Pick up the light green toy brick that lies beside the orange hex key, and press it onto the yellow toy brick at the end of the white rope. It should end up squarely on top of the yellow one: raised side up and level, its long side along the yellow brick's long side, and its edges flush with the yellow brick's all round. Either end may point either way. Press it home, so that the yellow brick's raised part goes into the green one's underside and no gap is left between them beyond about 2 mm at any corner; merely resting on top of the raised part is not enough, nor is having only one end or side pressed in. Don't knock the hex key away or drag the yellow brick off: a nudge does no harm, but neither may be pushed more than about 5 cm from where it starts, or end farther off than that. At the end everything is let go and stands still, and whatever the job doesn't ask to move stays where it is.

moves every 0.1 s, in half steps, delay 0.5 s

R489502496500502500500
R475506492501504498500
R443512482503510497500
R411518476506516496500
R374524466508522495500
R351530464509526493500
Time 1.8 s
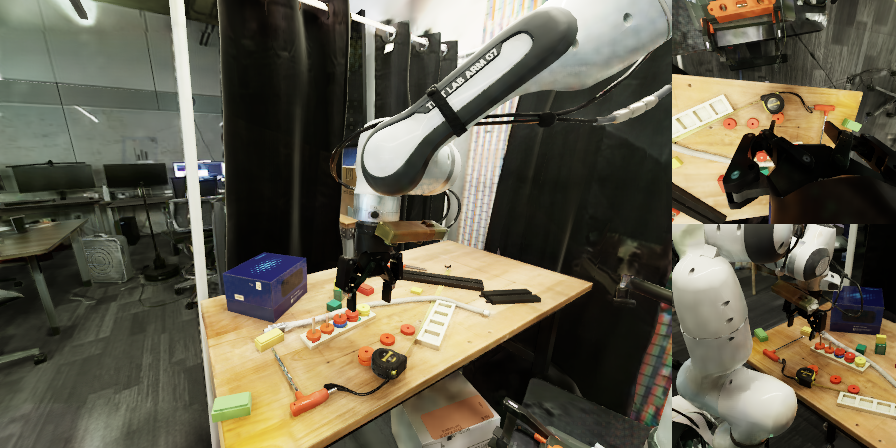C514 R515572370494599487417488445082e605457311

R338536463509530493500
R333540467507530492500
R336548470507530492500
R338554476507528492500
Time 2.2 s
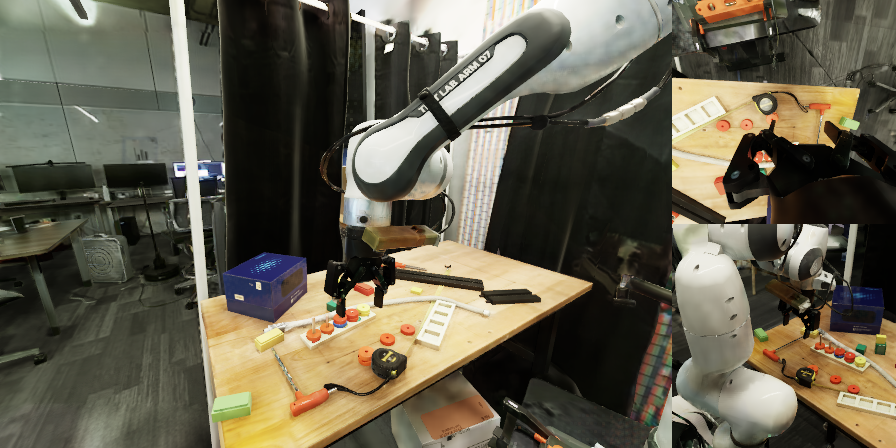C514 R506574365494599489414489450082e600458313

R346564477507526494500
R350574478507524494500
R367574483506522496500
R381572486506518496500
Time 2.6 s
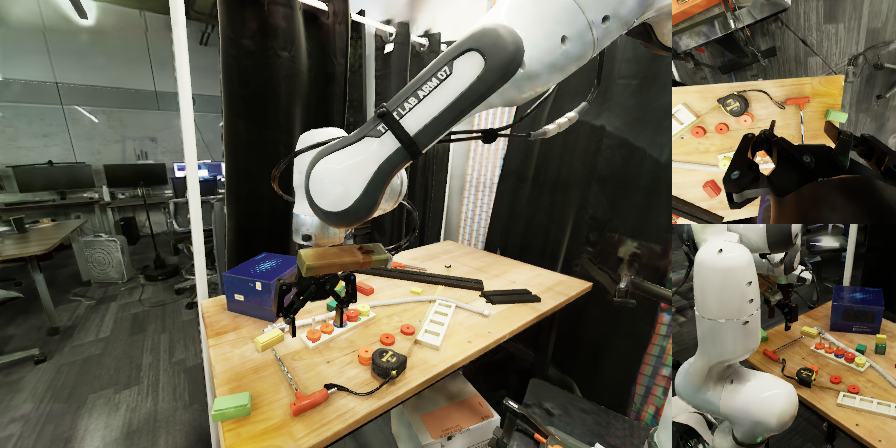C514 R487578358496600494408494460082e588461319

R409556497506514496500
R430540503506512496500
R455520510505508498500
R473506513505506498500
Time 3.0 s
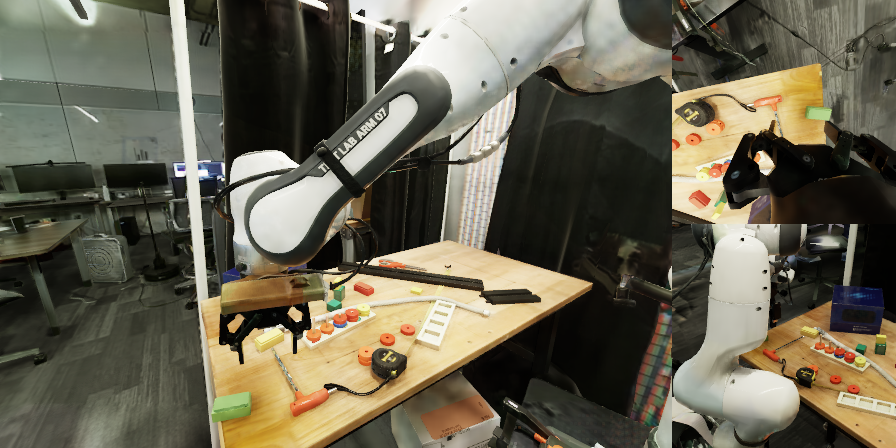C514 R466587352498600497404497471082e572468326

R486496514505504498500
R492492514505502498500
R496494511
R498496510504502495500
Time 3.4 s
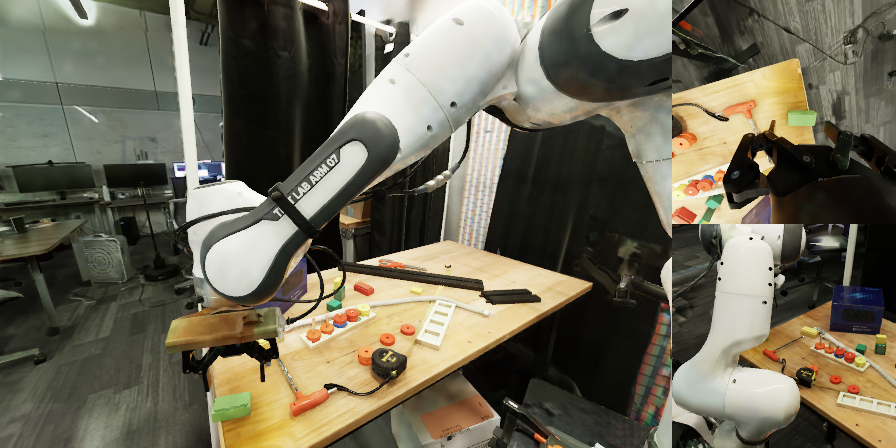C514 R453597348499600498403499478082e560477329

R500498506
R499498504
hold
hold
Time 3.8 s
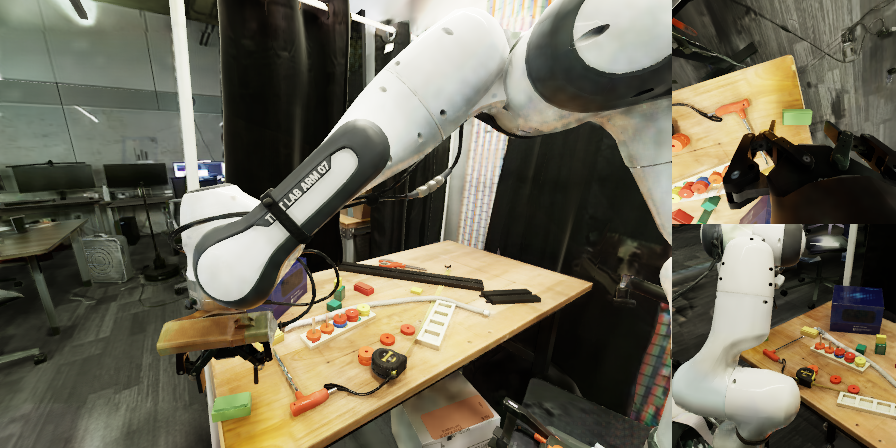C514 R452597349498600498402498478082e558479330

hold
hold
hold
hold
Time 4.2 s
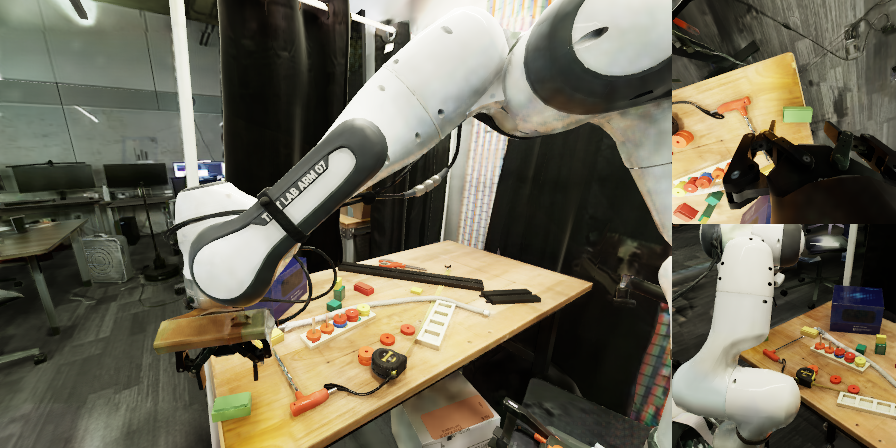C514 R451596350500600500402500479082e558479329

hold
R500522500
R498540499
R497546501
R493548502
R491544501
R489536502
R489528502
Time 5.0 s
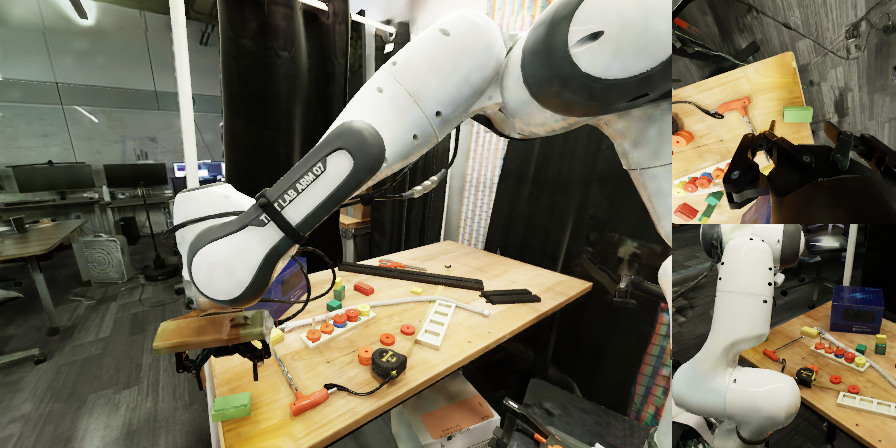C514 R452598350501600500402501479082e557480330

R489522502500498506500
R489520500500498506500
R489520500
R491516501
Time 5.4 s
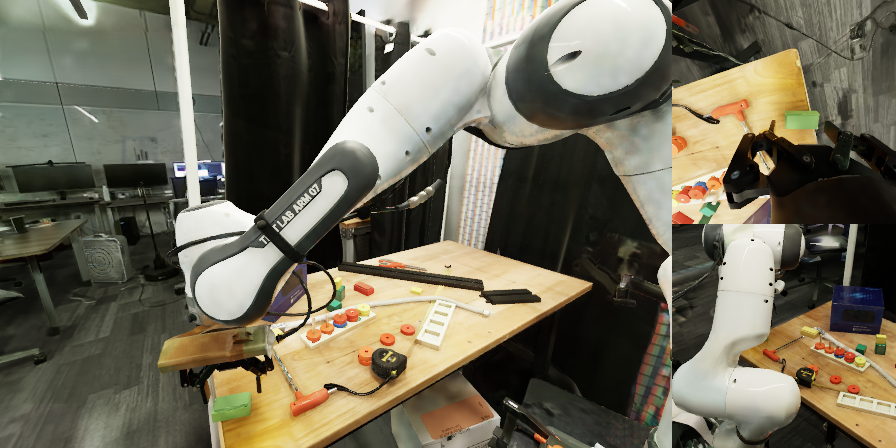C514 R452605350503600500402503479082e555482331

R493516502
R492514503
R492512503
R493508502
